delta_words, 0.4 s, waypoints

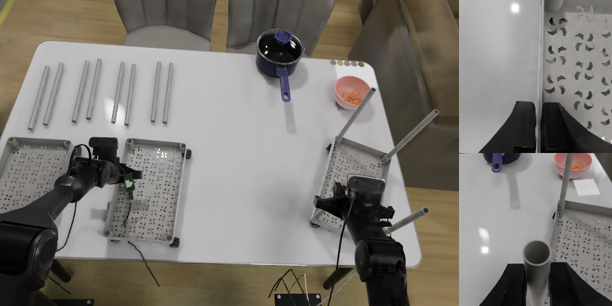R 304 663 282, 7 59 80, 100 1 -10, 13. L -242 864 399, 3 90 44, 100 0 -7, 2. Camera 919, 7 88 48, 100 -8 0

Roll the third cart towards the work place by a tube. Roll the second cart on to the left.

R left 49 away 19 tipaway 1 cw 1 close 13 L left 54 down 7 near 9 tipnear 1 ccw 1 tipleft 1 close 2
